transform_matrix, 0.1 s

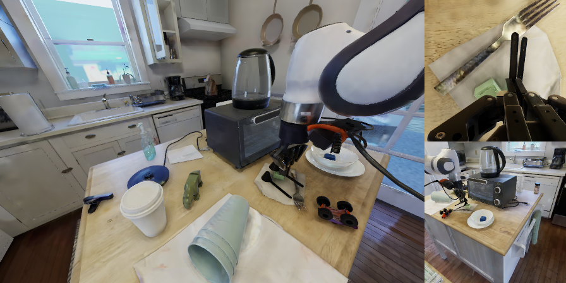R 503 47 60, 2 0 -100, 20 98 1, 7. Camera 381 411 351, 71 -53 -47, -63 -77 -7
matrix: -0.980 0.200 0.018 0.503 0.200 0.980 0.005 0.047 -0.016 0.008 -1.000 0.060; gripper: 0.007

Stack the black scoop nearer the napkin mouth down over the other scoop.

matrix: -0.974 0.228 -0.005 0.513 0.228 0.974 0.002 0.063 0.006 0.001 -1.000 0.068; gripper: 0.000
